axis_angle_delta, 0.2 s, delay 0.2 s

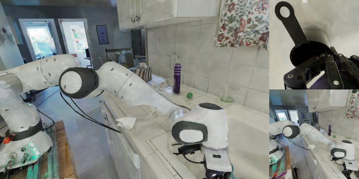R 560 -582 54, -4 -24 -97, 99 -13 -1, 6. Camera 172 -698 614, 47 80 -37, 84 -53 -7

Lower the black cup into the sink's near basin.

position: 0.3 -0.1 -0.8; rotation: 0.49 -0.86 0.12 0.5; gripper: 0.0
